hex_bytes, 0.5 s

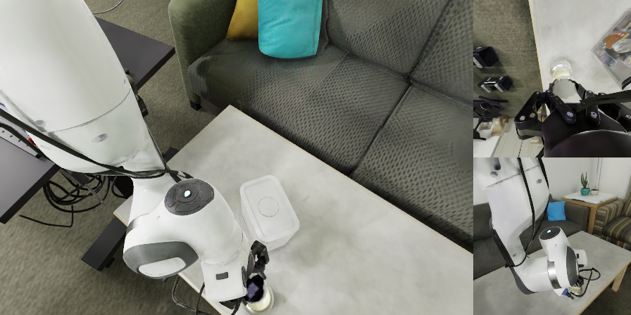R 34 690 82, 29 92 -24, 65 -1 76, 63. Camera 814, 0 85 52, 100 0 0

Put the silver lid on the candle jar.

86D812956800800800BBE
